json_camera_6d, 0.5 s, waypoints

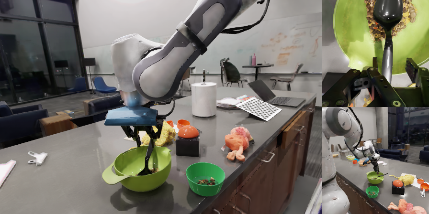R -50 125 615, 12 86 49, -98 1 22, 48. Camera 401, -6 -96 -26
{"arm": {"position": [-0.050, 0.125, 0.615], "rotation": [-0.182, 0.509, -0.842, -0.976, 0.009, 0.217], "gripper": 0.048}}

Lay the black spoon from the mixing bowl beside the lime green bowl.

{"arm": {"position": [-0.044, 0.171, 0.642], "rotation": [-0.173, 0.516, -0.839, -0.977, 0.015, 0.211], "gripper": 0.048}}
